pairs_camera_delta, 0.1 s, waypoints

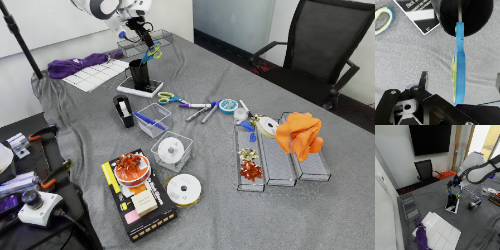R -171 -347 1009, 24 46 85, -52 -68 52, 88. Camera 607, -5 -74 -67

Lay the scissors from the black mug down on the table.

position x=+4 y=+19 z=+30 rotation rx=-0.3 ry=-0.4 rz=+0.4
